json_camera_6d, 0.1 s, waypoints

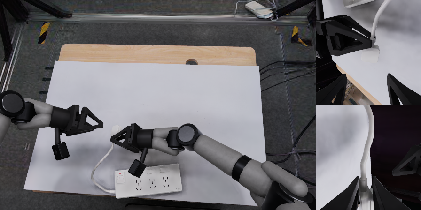R -131 109 817, -91 8 40, -39 -42 -82, 18. L -187 63 778, 74 25 62, -67 25 70, 54. Camera 894, -6 -36 -93
{"right": {"position": [-0.131, 0.109, 0.817], "rotation": [-0.100, 0.903, -0.418, -0.394, -0.421, -0.817], "gripper": 0.018}, "left": {"position": [-0.187, 0.063, 0.778], "rotation": [-0.021, 0.935, -0.354, -0.669, 0.250, 0.700], "gripper": 0.054}}

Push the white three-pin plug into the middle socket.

{"right": {"position": [-0.126, 0.110, 0.810], "rotation": [-0.046, 0.929, -0.368, -0.360, -0.359, -0.861], "gripper": 0.000}, "left": {"position": [-0.180, 0.064, 0.782], "rotation": [-0.021, 0.936, -0.353, -0.667, 0.249, 0.702], "gripper": 0.054}}
